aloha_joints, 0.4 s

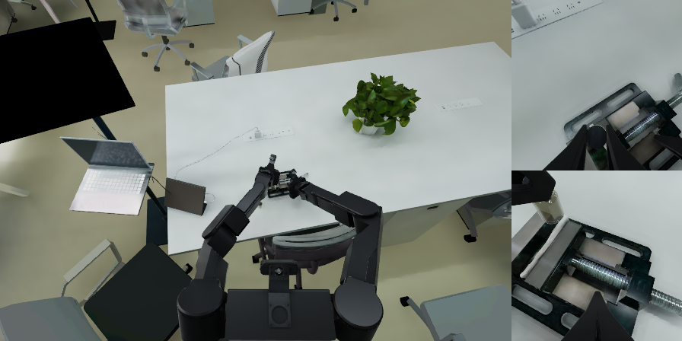R joints -69 23 108 -57 -88 -1 7, 626 -100 39, 62 46 -64, 59 -80 -1, 0. L joints 51 0 -49 52 36 15 -43, 662 -18 101, 69 -27 -67, -36 -93 0, 18. Camera -82 46 1257, 55 1 -84, 0 -100 -1
[0.887, -0.006, -0.847, 0.913, 0.622, 0.267, -0.750, 0.18, -1.200, 0.407, 1.886, -1.002, -1.533, -0.022, 0.122, 0.00]

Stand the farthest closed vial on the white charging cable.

[0.886, -0.052, -0.839, 0.937, 0.640, 0.190, -0.755, 0.11, -1.175, 0.408, 1.905, -1.008, -1.532, -0.027, 0.139, 0.00]
